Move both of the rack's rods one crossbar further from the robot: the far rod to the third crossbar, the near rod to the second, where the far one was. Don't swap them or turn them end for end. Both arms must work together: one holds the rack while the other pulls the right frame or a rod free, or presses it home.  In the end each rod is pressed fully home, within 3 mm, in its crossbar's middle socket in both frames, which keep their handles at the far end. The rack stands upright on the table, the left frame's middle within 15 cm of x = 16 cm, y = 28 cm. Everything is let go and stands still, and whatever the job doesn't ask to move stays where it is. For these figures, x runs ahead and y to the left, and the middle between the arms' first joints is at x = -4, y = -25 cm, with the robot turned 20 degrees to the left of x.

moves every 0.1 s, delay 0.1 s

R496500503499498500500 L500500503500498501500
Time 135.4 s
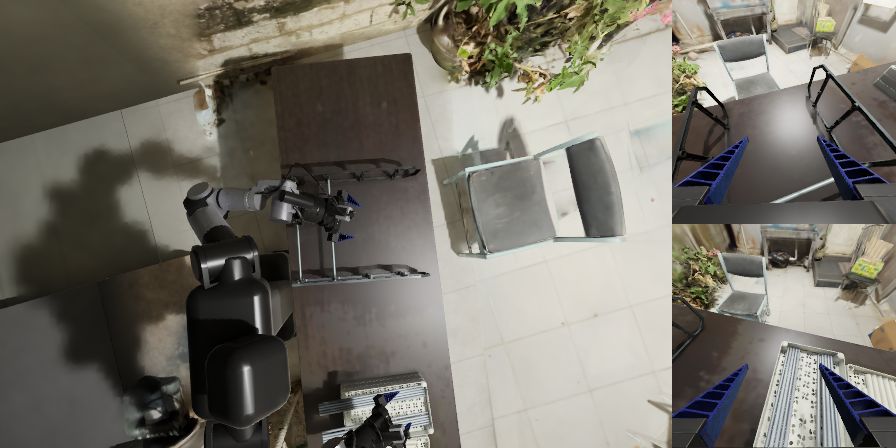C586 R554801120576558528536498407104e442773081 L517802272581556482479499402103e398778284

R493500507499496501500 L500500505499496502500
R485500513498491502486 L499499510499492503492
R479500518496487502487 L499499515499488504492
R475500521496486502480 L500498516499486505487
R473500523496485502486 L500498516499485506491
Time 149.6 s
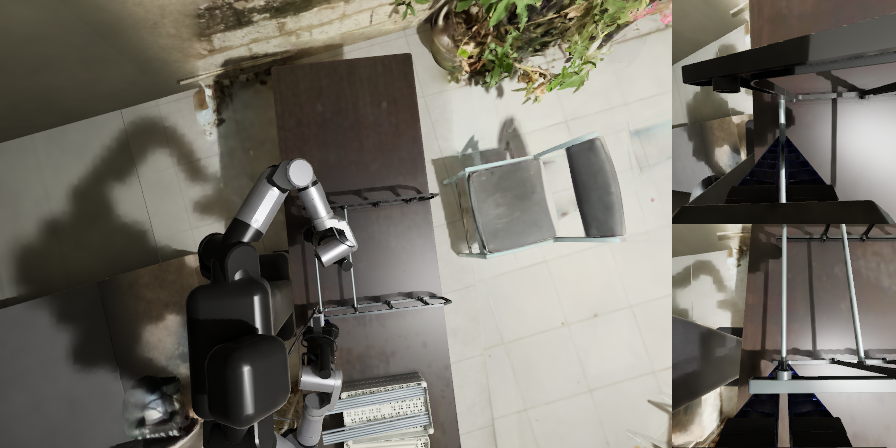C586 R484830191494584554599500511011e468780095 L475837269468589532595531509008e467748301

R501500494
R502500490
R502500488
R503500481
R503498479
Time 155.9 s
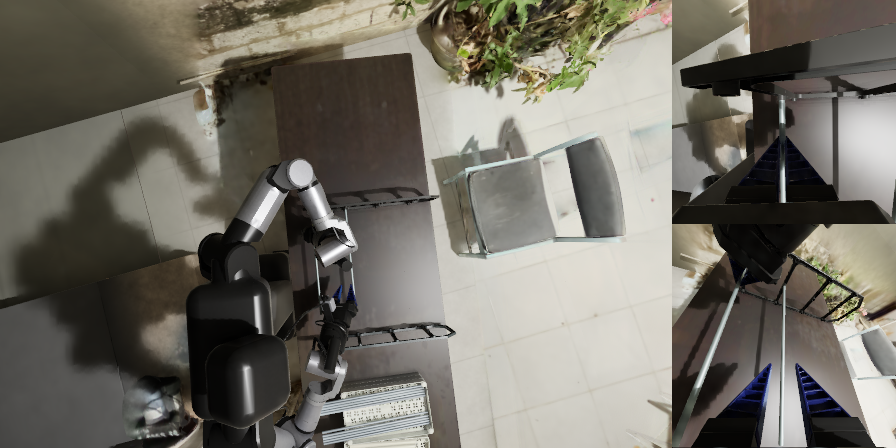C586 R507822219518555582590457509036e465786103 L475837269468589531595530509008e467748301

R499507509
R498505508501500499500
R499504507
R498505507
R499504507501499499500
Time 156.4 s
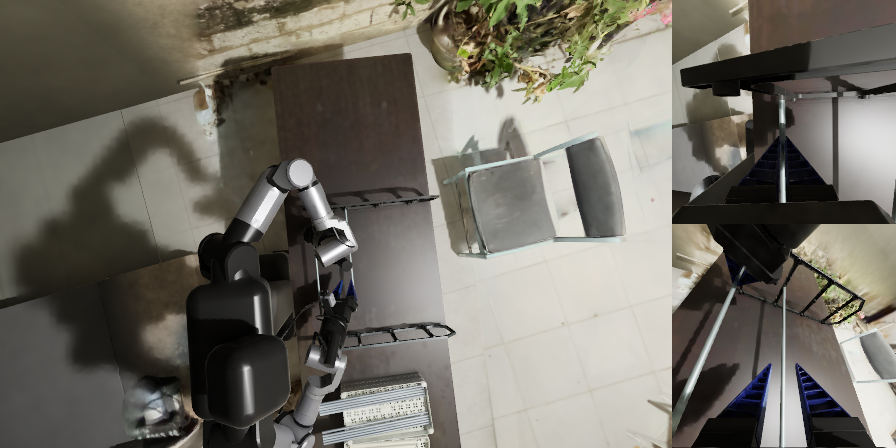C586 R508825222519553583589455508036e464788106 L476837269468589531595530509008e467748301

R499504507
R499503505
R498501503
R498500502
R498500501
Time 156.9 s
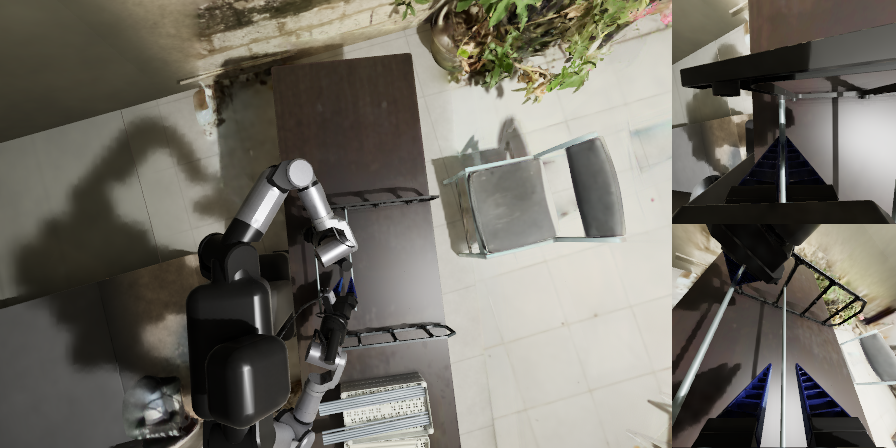C586 R508826224519552583589455508036e464789107 L476837269468589531595530509008e467748301

R498500501
R498500501
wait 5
R501503505501500500500
R502505509
R505511516500501500500
R507515523501502500500
R505516524501501500496
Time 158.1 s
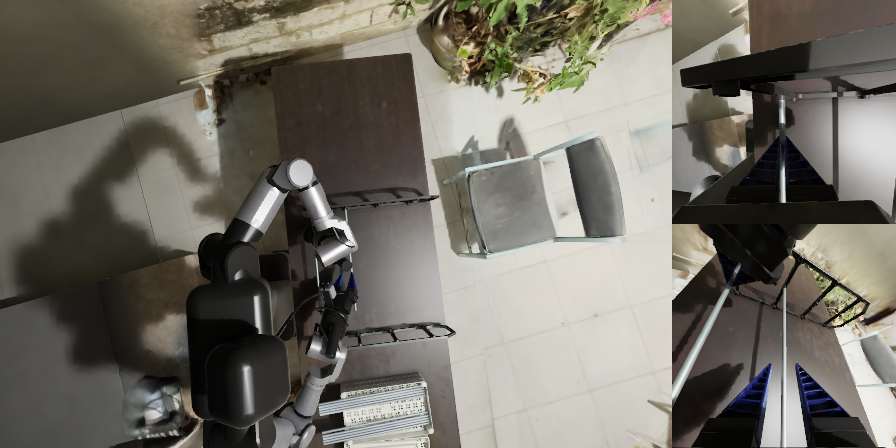C586 R509829230520551584589454507036e464791112 L475837269468589531595530509008e467748301

R505514519
R505510516
R504507509500501500500
R503506507500501500495
R503506507500501500495
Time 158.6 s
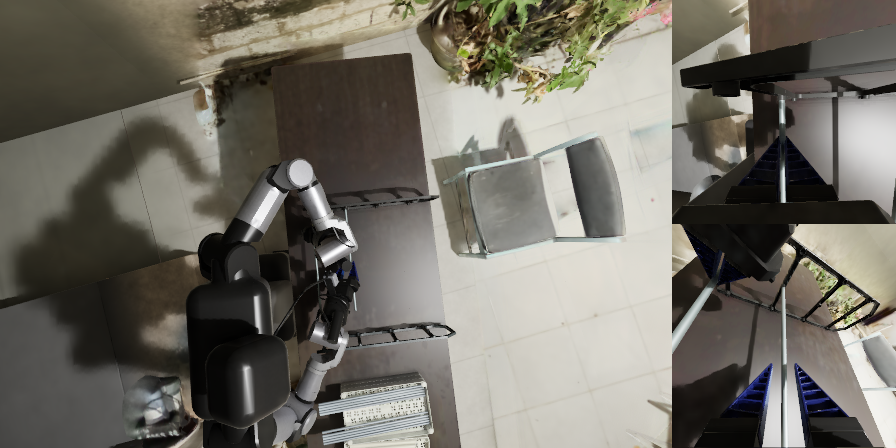C586 R511834238521550584589454506033e465793121 L475837269468589531595530509008e467748301

R502505507e508498506
R502504506e509497504
R502504505
R502504503
R502503504
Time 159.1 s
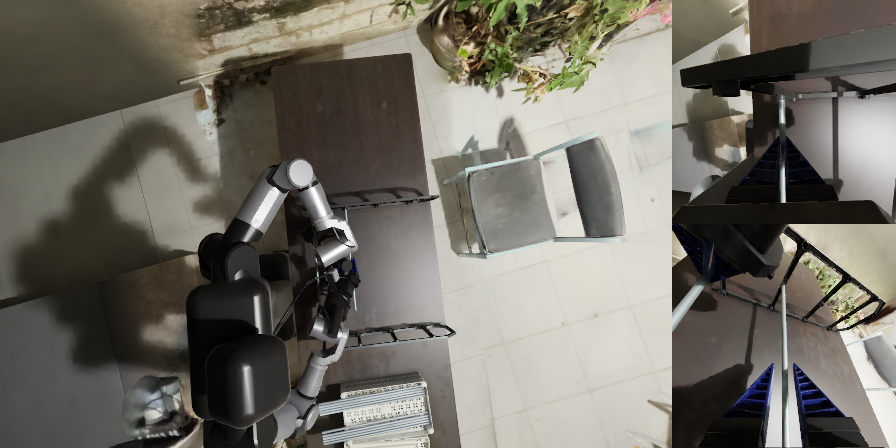C586 R511837242521550584589454505029e467793124 L475837269468589531595530509008e467748301

R502503505
R501502505
R501501502500500500471
R501501500500500500471e506497499
R501500500500500500486e505497498
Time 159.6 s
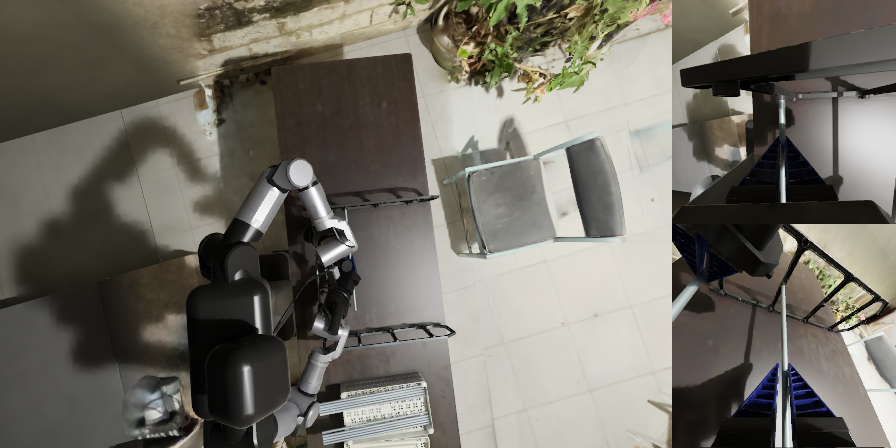C586 R512837243521550584589455505012e467793125 L475837269468589531595531509008e467748301

R501500499499499500493
R501501499499500500493
R502501499500500500493
hold
hold
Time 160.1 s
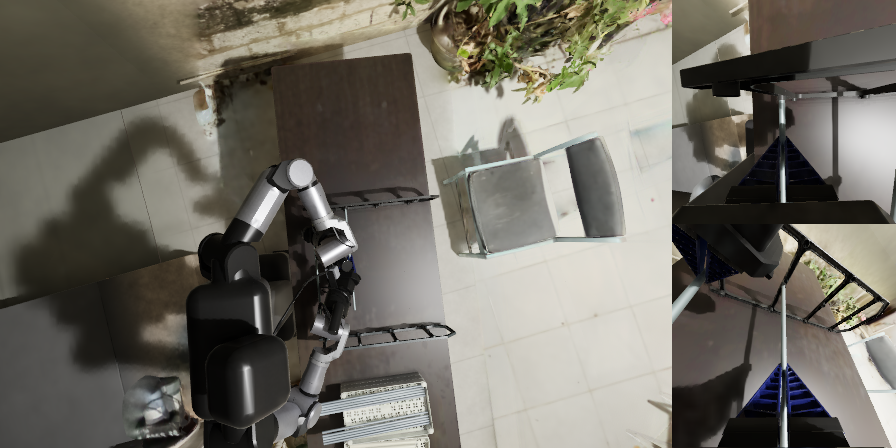C586 R512838244520550584589455505008e469792125 L475837269468589531595530509008e467748301

hold
hold
L500500500500500500523
L500500500500500500523
L500500500500500500517
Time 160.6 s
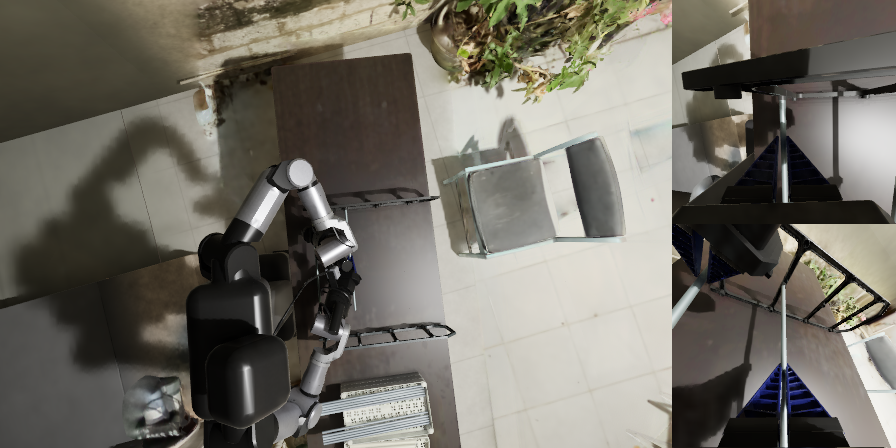C586 R512838243520550584589455506008e469792125 L475837269468589531595530509020e467748301

hold
hold
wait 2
L502495498
L504491496
R499499500 L510480495500502499500
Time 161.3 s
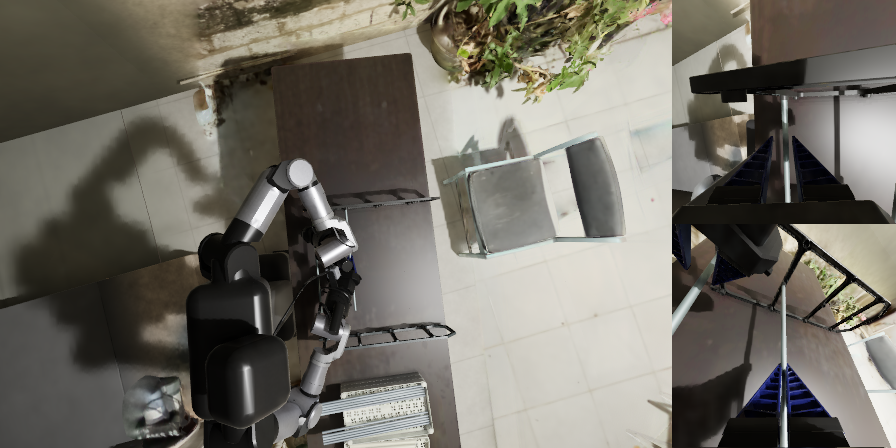C586 R512838243520551584589455506008e469792125 L476836269468589531595531509030e468747301

L514470495500504499500
R500498500499500500493 L518467500500508497500e510472499
R500497500 L519469504499510497500e507467501
R500498500499500499493 L516475505500509497500
R500498500498500499493 L517476508500511496500
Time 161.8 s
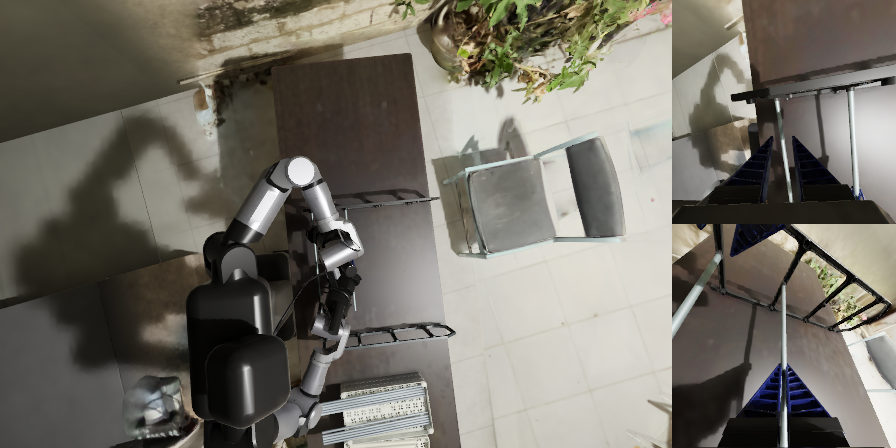C586 R512837243520551583589455506008e470792125 L483821269474590534596529499030e471737300

R500497501e507497500 L517473512499516496500
R500498501e508496499 L512482508499510497500
R500497500498500499493 L509490508500510497500e495480503
R500497500 L511490512500515496500e491478505
R500496500498500500493 L513490516500517495500
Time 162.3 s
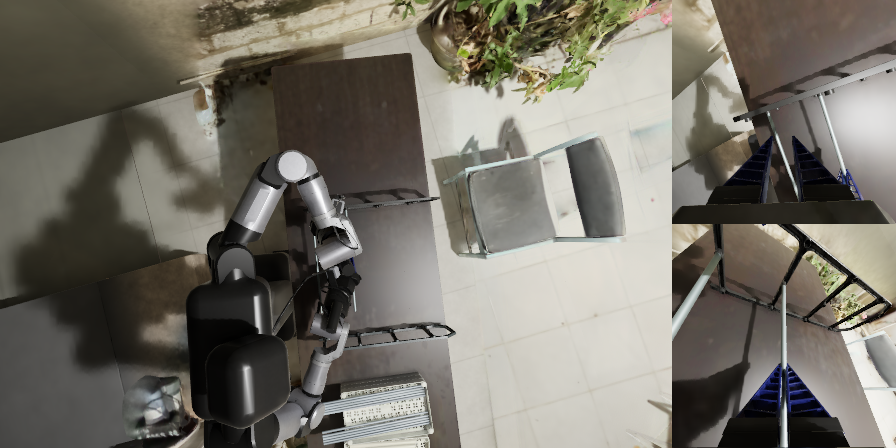C586 R512836243521554582589454507008e471791125 L489812274487592538594523476030e468728303

R500496500 L511493514499517496500
R500497501 L509494514499517496500
R500498501e507497500 L509494514499517495500
R501498501e507496500 L509494513499517496500
R500498501 L508495512499516496500
